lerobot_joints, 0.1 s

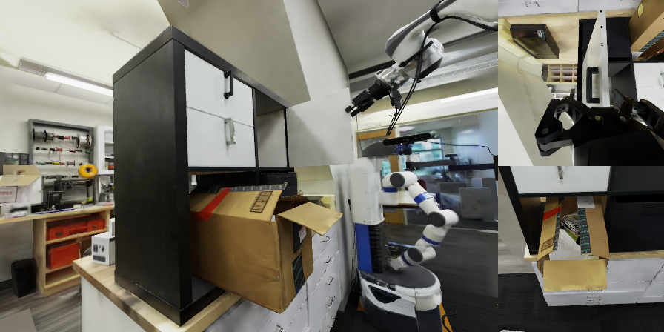R joints -19 -12 -31 -104 46 132 -67, 476 -442 614, 86 -9 -50, 10 100 -2, 88. Camera 367 522 356, 57 -82 6, -82 -57 -5
{"j1.pos": -19.1, "j2.pos": -12.2, "j3.pos": -31.1, "j4.pos": -104.3, "j5.pos": 46.4, "j6.pos": 131.6, "j7.pos": -66.8, "grip.pos": 100}

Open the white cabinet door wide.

{"j1.pos": -19.4, "j2.pos": -3.7, "j3.pos": -36.3, "j4.pos": -95.3, "j5.pos": 52.9, "j6.pos": 125.5, "j7.pos": -69.6, "grip.pos": 100}
